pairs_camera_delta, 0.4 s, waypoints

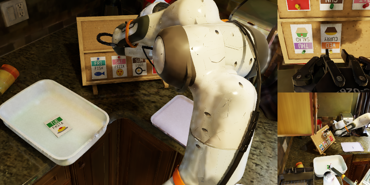R -2 -267 1163, -22 -11 97, -97 8 -22, 35. Camera 837, 8 -73 -68

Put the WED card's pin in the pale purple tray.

position x=-4 y=-13 z=+29 rotation rx=+2.1 ry=+0.1 rz=-1.3 grip=+1
